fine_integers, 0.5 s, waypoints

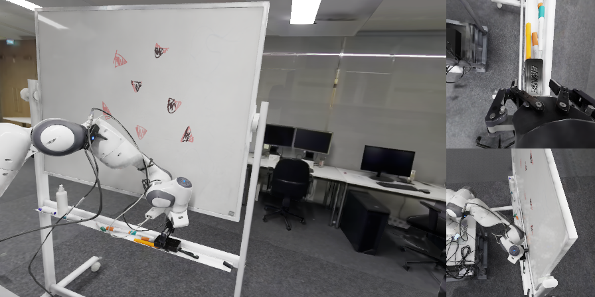R 554 -269 59, 13 27 -95, 98 8 15, 81. Camera -185 -739 702, 93 30 -20, 33 -94 11
55416,-26894,5924,-20232,-22423,-4442,8125

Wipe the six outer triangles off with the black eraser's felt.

56343,-26745,2683,-20039,-22884,-4412,4065
